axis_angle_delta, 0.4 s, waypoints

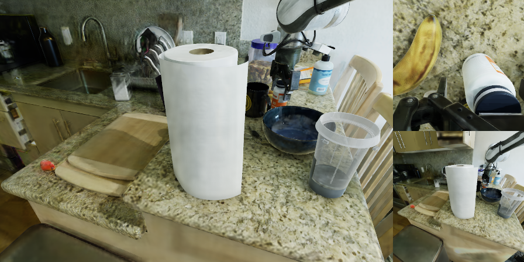R 680 -102 57, 0 0 -100, -87 50 1, 88. Camera 272 575 383, 67 -51 -53, -62 -79 -2

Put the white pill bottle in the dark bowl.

position: -0.3 0.2 0.2; rotation: -0.15 -0.93 0.33 0.4
